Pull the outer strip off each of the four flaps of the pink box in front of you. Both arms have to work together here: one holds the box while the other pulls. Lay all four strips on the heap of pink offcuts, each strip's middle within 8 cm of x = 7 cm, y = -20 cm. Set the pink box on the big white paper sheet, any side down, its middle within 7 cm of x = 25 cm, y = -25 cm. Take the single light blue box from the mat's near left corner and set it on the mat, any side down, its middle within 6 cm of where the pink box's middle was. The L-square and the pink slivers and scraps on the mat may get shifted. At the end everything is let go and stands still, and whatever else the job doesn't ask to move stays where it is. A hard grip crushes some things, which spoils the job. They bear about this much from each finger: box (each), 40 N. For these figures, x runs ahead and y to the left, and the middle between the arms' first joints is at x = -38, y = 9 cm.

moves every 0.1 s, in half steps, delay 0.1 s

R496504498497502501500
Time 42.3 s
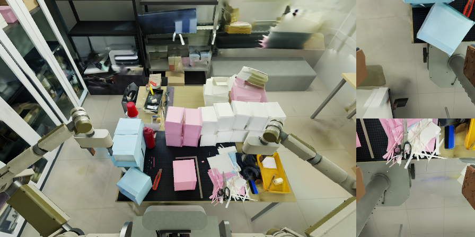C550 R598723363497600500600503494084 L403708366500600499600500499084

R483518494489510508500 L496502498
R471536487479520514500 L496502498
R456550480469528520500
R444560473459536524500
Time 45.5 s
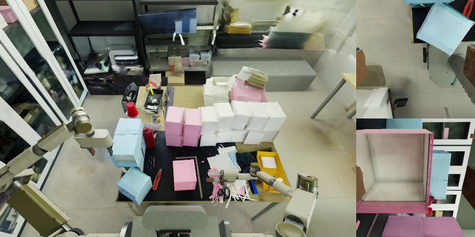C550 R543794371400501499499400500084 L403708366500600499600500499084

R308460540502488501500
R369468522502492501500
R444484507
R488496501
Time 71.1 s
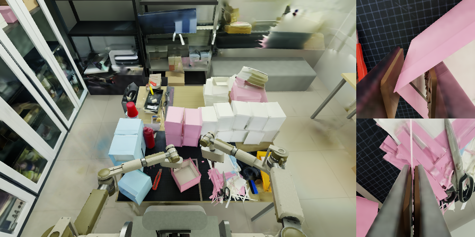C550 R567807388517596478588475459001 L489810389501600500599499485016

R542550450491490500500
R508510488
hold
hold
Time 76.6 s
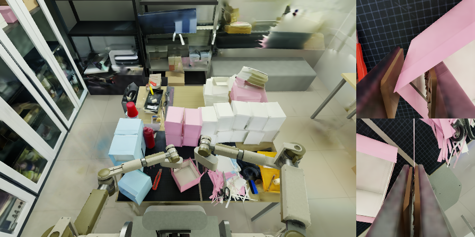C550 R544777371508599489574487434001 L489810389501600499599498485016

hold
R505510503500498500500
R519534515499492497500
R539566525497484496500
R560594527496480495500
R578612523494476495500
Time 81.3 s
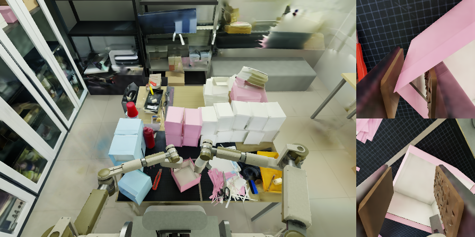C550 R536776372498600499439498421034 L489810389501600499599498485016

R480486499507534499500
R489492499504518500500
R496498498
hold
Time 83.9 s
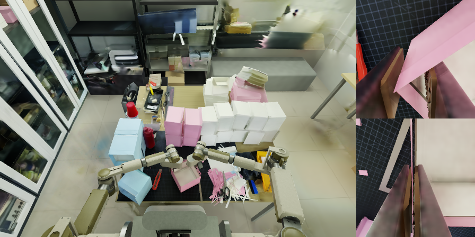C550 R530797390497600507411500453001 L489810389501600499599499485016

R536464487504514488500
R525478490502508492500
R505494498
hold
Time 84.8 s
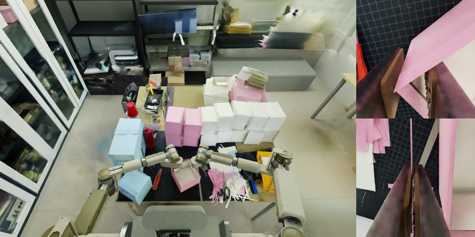C550 R545800386510599510407513467001 L489810389501600499599499485016

R645614424504528475500
R598574440504518484500
R540532471501506494500
R508506493
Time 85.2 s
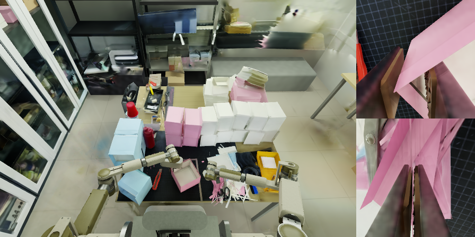C550 R570819375526596510406528483001 L489810389501600499599499485016

hold
hold
hold
hold
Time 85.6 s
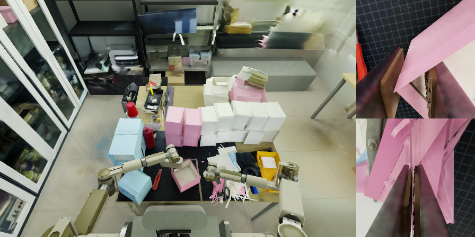C550 R570819374527596510406528483001 L489810389501600499599499485016

hold
R500496500500500500534 L500498500500500500526
R499492502500500500534 L500496500500500500526
R474456502499496502516 L500472500500500500509
R448420505497494505500 L500450500
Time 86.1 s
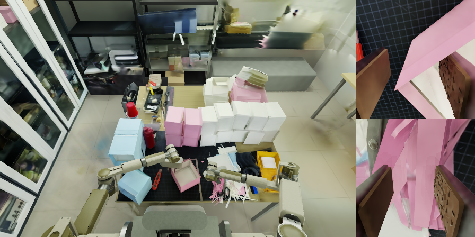C550 R570817374527596509406528483034 L488809389501600499599499485042

R434408511495490509500 L501440503
R433408513497488510500 L501440503
R428412512496486512540 L496440500513510505500
R425414511494484512540 L491440495524520510500
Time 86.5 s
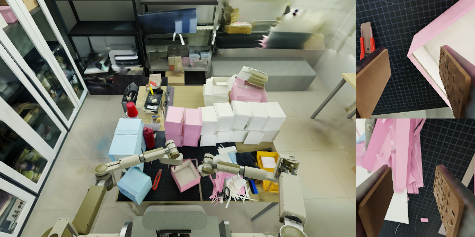C550 R556800375520598507405521475044 L488797389500600501599500484042

R420418511494484515530 L489442490528524512500
R418422511494482515510 L491442491528524510500
R414428510491478518500 L491442491528524510500
R410434510492476520500 L490442493528524512500
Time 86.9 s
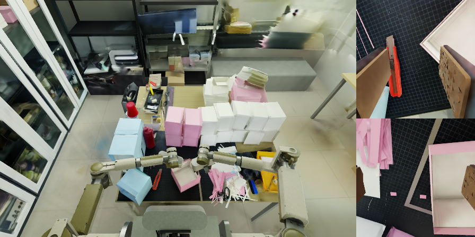C550 R539784376508600503408508461084 L486785387494597522594513469042

R448462509496486512500 L496468495514514507500
R487488504 L501492498
hold
hold
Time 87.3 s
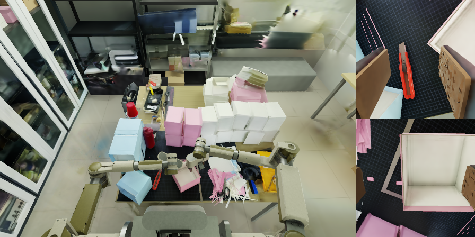C550 R529777377500600501412501453084 L485779386492595531591520463042

hold
R497518510
R491566534499502502500
R491622552
R500656547
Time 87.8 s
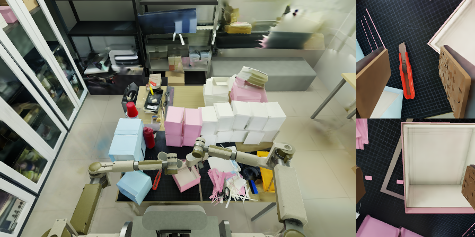C550 R529786383500600501411500454084 L485779386492595531591520463042

R509654531
R510608512
R504546500
R501510498
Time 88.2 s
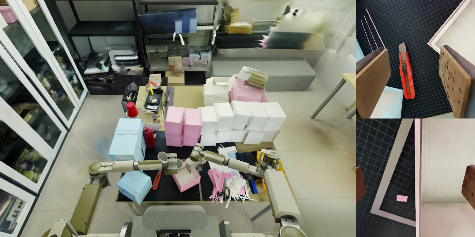C550 R531812389500600500411500455084 L485779386492595531591520463042

hold
hold
hold
R498498499498500499460
R498500499498500499460
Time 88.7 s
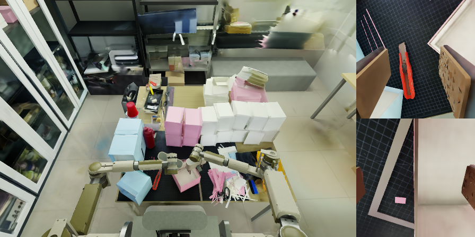C550 R530812389500600500411500454074 L485779386492595531591520463042

R497500501500500500460
R500500500500500500460
R500500500500500500472
R500498500500500500489
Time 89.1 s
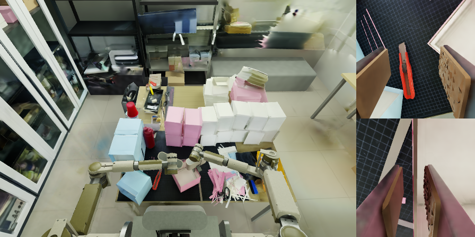C550 R530812389500600500411500454012 L485779386492595531591520463042

hold
hold
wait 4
R530472511501504498500
R560444524501508498500
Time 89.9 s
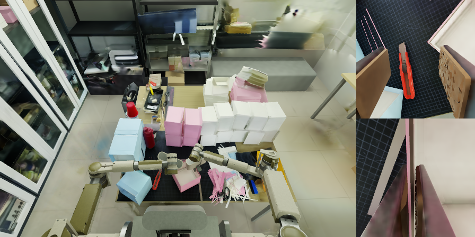C550 R531811389500600500411500455003 L485779386492595531591520463042

R575434539500516500500
R575434541500522500500
R576436544501522498500
R576438544501522498500
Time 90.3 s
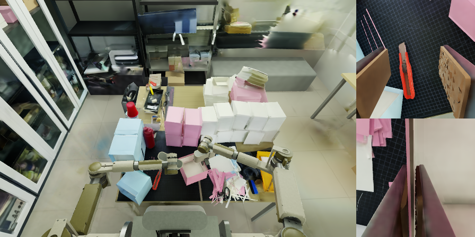C550 R545798396501600499406500466003 L485779386492595531591520463042

R574440545502520501500
R575440548502518501500
R575442550501518498500
R573442551501518498500
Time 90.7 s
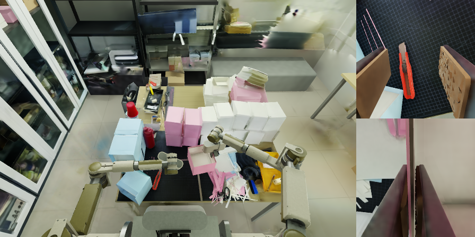C550 R561786405501600500402501479003 L485779386492595531591520463042

R571442550500516500500
R573442551500516500500
R541466530502510501500
R512490508
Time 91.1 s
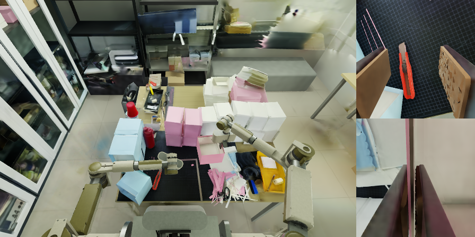C550 R575775415501600500400501491003 L485779386492595531591520463042

hold
hold
hold
R520544510
R574646527499500502500
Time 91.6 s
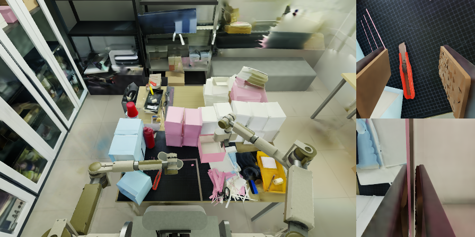C550 R576776416501600500400501491003 L485779386492595531591520463042

R629724521
R622694495
R558592487
R513520496
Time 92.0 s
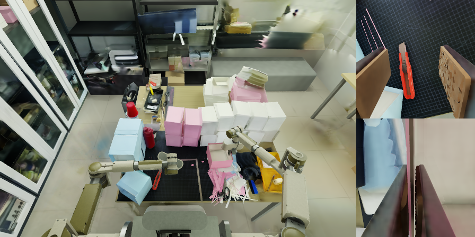C550 R598810420501600500400500492003 L485779386492595531591520463042

hold
hold
hold
R500498500501498498535 L498498499513510505540
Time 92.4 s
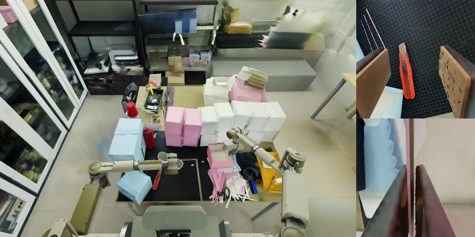C550 R598811419500600500400500492003 L485779386492595531591520463042

R500496500501498498535 L496496498526520511540
R500484500500500500516 L497494489528524512521
R500474500 L493490487526524511500
R501470503 L491488486526524511500
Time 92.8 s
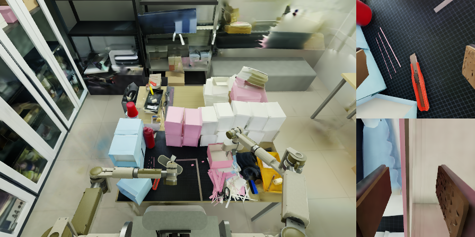C550 R597809419501600500400501490038 L484777386491587549583534456083

R500470500 L490488488526524511500
R502470501 L491490486526522511500
R501470503 L491490486528522512500
R501470503 L491488486528524512500
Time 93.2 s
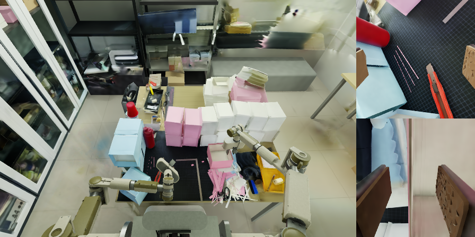C550 R597803419501600500400501490038 L483773384494574567571551451083

R500470500 L489490486526522511500
R501472498 L489490487526522511500
R502472496 L490490488526522511500
R503472495 L489490487526522511500
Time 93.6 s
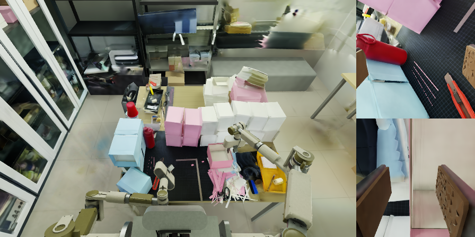C550 R597797419501600500400501490038 L481770382501558582557567452083

R504472493 L487490486526522511500
R505472491 L487492486528522512500
R506474489 L486492488528522512500
R506476485 L486492488527522514500
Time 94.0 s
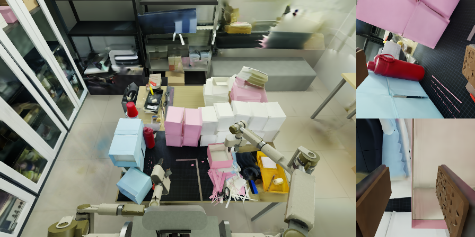C550 R598792417501600500400501490038 L480766379513540591542581459083

R505480482 L486490488527522514500
R504488488 L488496492514512507500
R504496497 L489504499
L500502500
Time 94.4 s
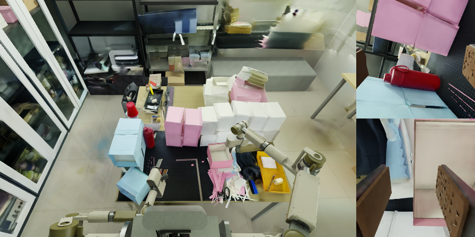C550 R598789414501600500400501490038 L477765377521528594532589467083

L500500500
hold
L495502497
L483508489503498499500
L467516481506496497500
L454526467508496497500
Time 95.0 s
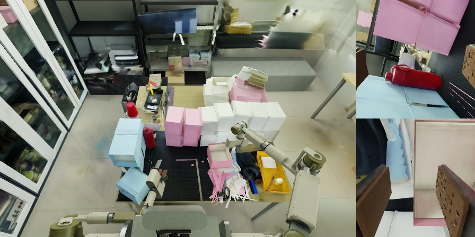C550 R598789414501600500400501491038 L476765376521526594533589469083

L444532451510498498500
L444534435512502499500
L445534420511506501500
L452532405508510502500
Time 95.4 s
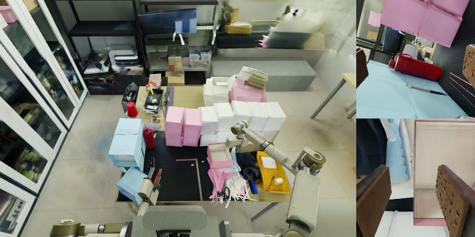C550 R598789414501600500400501491038 L465771365521517596535591476083

L462530395508514502500
L472526389507518504500
L480522386504520505500
L486518392501518503500
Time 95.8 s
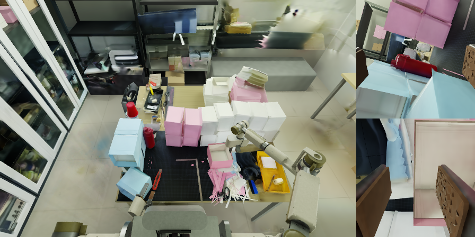C550 R598789414501600500400501491038 L458776342532511594531592478083

L492514406499518502500
L495510427500514500500
L495506457500508500500
L499502484
